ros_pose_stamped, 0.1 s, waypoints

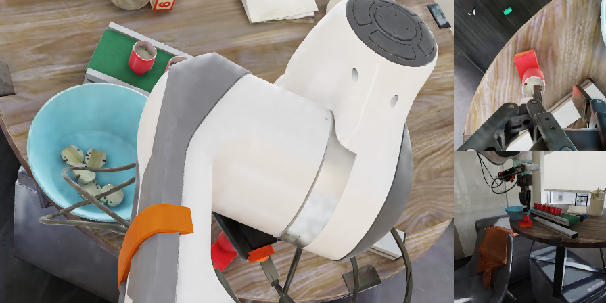R 524 -249 87, -1 0 -100, 92 39 -1, 41. Camera 298 0 711, 40 -34 -85, -14 -94 31
pose: {position: {x: 0.5240, y: -0.2487, z: 0.0873}, orientation: {x: -0.553, y: -0.833, z: 0.004, w: 0.005}}
gripper: {position: 0.0412}

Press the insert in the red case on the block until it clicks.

pose: {position: {x: 0.5232, y: -0.2487, z: 0.0783}, orientation: {x: -0.553, y: -0.833, z: 0.001, w: 0.000}}
gripper: {position: 0.0406}
